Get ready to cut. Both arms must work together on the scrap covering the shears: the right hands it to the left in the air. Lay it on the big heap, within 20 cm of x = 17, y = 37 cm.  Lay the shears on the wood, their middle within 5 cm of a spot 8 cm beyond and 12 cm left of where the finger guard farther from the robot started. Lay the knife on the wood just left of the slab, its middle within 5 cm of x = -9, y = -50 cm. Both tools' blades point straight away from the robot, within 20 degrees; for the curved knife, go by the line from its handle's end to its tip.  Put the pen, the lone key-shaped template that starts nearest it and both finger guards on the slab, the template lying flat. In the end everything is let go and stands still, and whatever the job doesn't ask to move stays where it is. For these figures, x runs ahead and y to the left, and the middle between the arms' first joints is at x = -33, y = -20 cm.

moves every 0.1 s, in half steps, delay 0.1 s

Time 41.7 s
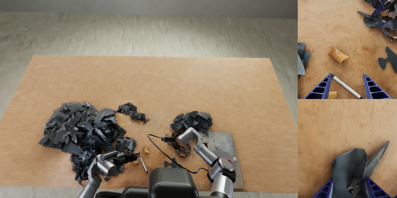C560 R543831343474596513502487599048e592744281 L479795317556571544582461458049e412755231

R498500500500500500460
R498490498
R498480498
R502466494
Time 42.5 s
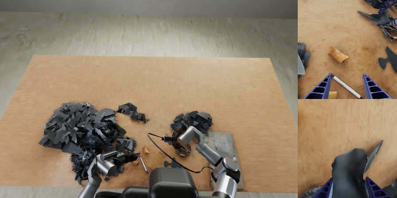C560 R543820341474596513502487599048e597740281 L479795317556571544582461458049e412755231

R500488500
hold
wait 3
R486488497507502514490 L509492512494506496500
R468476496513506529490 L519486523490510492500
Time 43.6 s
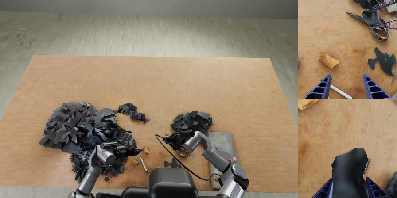C560 R534810340452584526512477597048e606741272 L484791322565569531574451455049e412754245

R462470494514508533490 L521484531488512489500
R462470494514508533490 L523482531490512490500
R464472494515508531490 L521484529490512492500
R470478495511506527490 L521484523490510492500
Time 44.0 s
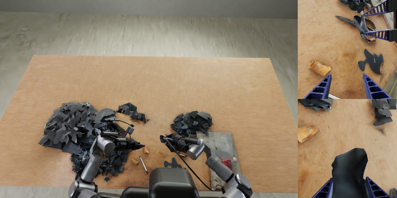C560 R526804340436567538524470593048e610746262 L488787328572566519566442453049e414753258

R474480497509504522490 L517488521492508494500
R486488499505504512490 L512494511496504496500
R488492497504502510490 L510494508496504498500
R486488499505502512490e506496496 L512494509496504496500
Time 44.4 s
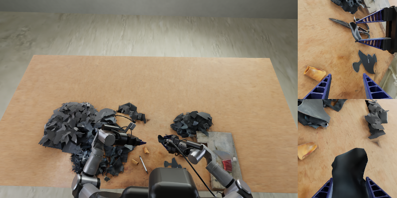C560 R522801339429556543530469590048e610749256 L491785331575565513562437452049e416751265

R488492499506504510490e508492498 L512492511498504496500
R492496496504502508490 L510494506496504496500
R490492498504500508490 L510494506
R492494500504502506490 L510496506496502498500
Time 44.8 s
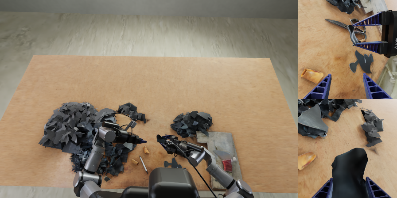C560 R519799339425548546534469589048e611748255 L492784333577563510559435452049e418751269

R492496498504502506490 L510496504496504498500
R490494498502502506490e508490504 L510496504
R494496498e508488508 L506496502
L504498500
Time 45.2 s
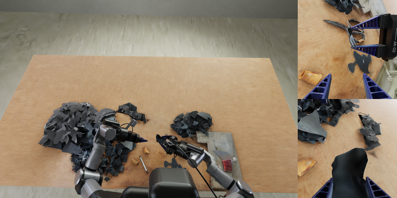C560 R518798339424545548537469587048e611748255 L493784334578563507558434453049e419750271

L504498500
L504498500
L504498500
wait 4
L522510507500500498493
L543518512500500498493
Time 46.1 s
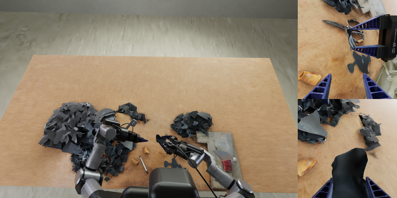C560 R518798338424545548537468587048e612747255 L495784334578562507557433453046e421750272

L553522517500500500494
L553520519
L549522514
L542522510
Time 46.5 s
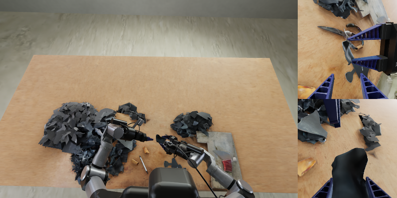C560 R518798339424545548537468587048e612747255 L505788337578562507557433453040e426752275

L526516507
L520514505
L518514505
L518514503
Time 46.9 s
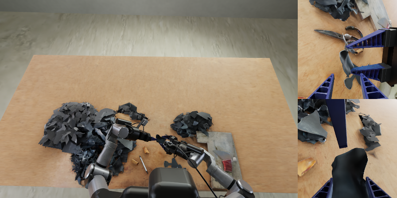C560 R518798339424545548537468587048e612747255 L510791338578562507557433453040e431753277

L514512505
L510510502
L508506502
L508506502
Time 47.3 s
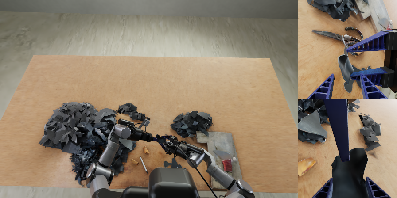C560 R518798339424545548537468587048e612747255 L513793338578562507557433453040e433754277

L508508504
L508508504
L506506502
L504502502502500498460
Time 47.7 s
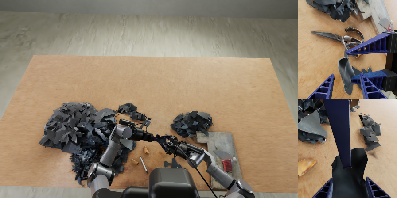C560 R518798339424545548537468587048e612747255 L515795338578562507557433453040e434754277

L500502502502500498460
L498502502500500500474
L498500502500500500491
L498500502500500500491
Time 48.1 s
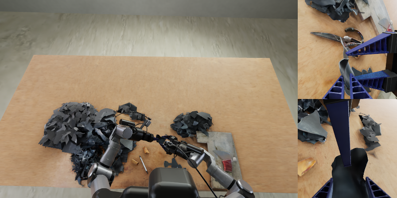C560 R518798338424545548537468587048e612747255 L515795338578562507557433452010e434754277

L498500502500500500491
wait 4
R500500500500500500520
R500500500500500500520
R502502500500500500517
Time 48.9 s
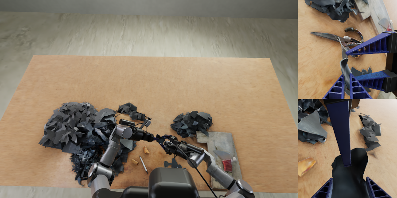C560 R518798339424545548537468587056e612747255 L515795339579562507557433452008e434754277

L502500498500500500493
L502500498500500500493
L502500498500500500493
hold
R506498494
R511494486
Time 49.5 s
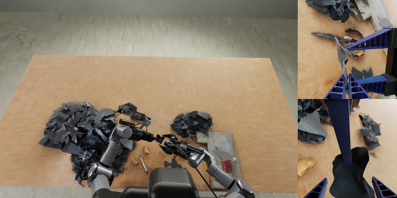C560 R518798338424545548537468587066e612747255 L515795339578562507557433452007e434754277

R513492483498502502500 L478482497
R515492485 L454464496
R509498486496504500500 L436460501
R503502488494506500500 L436466503500496498493
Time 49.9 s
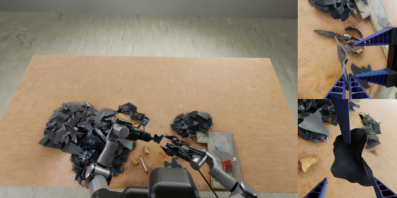C560 R521798335425546548538470587066e614747251 L508790338578562507557433453007e429753275

R489506487492508502500 L434478509498482494493
R485512487490510500500 L433488511496468490493
R481514487488510499494 L431496513495462486493
R483514487490510502494 L429498515495464486493
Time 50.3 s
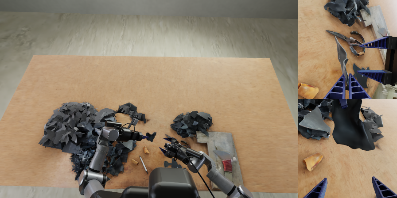C560 R519800333428549550543475587065e611750248 L496787340580558518560429463007e423754268

R482514489490510502494 L427502517495464488493
R481516487490510502500 L427500517495464488493
R481514489490510502500 L425500514495464488493
R481518487490512500500 L425500516497462488493
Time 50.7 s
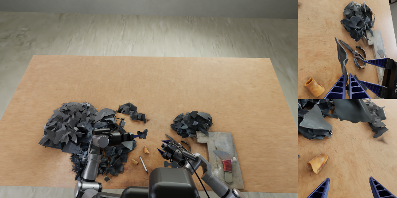C560 R515804330432553551550482585059e604757244 L479787343577551538560421484007e418757255

R481516489490512500495 L427500517497462486493
R479516487490510502495e471520489 L429500515495464486493
R482516489490510502495 L427500515495464486493
R481518487488510499500 L429500515495464488493
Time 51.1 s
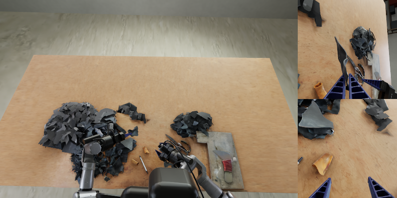C560 R512807328436556553556487582054e598761242 L466787346570546554555416500007e417758246

R481518487488510499500 L429502515495464488493
R479518487490510502500 L427500517497464488493
R481520485490510502500 L427500517497464486493
R481520485490510500500 L427500515495464486493
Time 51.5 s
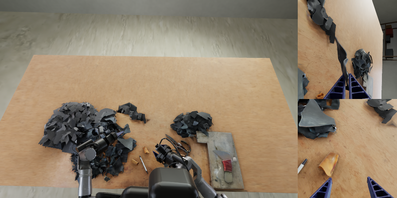C560 R508810326440560553562493578053e591764239 L452787350558542570544412516007e419760238

R481518487490510500500 L425502514495462488493
R479518485488510501500 L427502515497462488493
R481520485488510499500 L429500515497464488493
R481520487488510499500 L427500515495464488493
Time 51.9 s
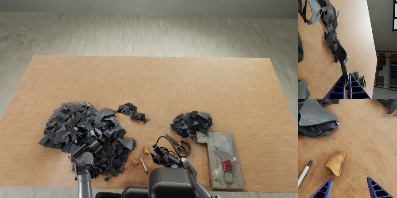C560 R505814324444564552567498574053e584767237 L437788353541540582529409530007e421761233

R479520487490510500500 L429500515495464488493
R481520487490510500500e486502507 L433502513497464486493
R481520483488510501500e493500514 L433504513498474490493
R483518487490508500500 L433508511498482494493
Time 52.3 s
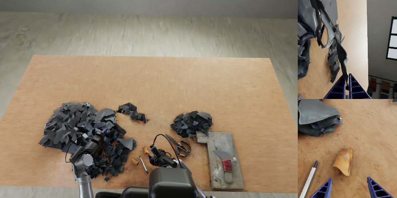C560 R501818321449569551573504568053e579768237 L421789356523540589511409539007e423762233

R488512491494504500500 L433510511498490498493
R494502498 L443510509
Re517496519 L452508508
Re521494523 L472506505
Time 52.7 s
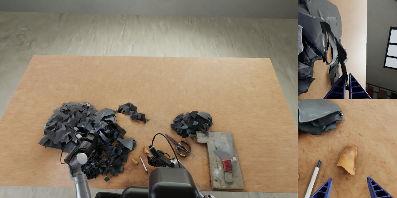C560 R499820320450570550575506566053e578768238 L411790358519541589509409540007e421761235

L478506503
L478506503
L476506503
Re517494519 L480504503
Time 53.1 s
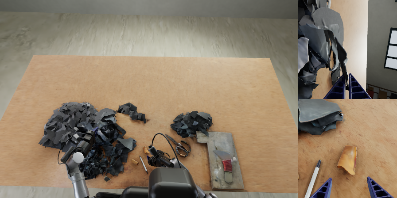C560 R499820320450570550575506566053e580768240 L406792359519541589509409540007e419760237

Re519494521 L484502503
L486502503
L488502503
L486502501
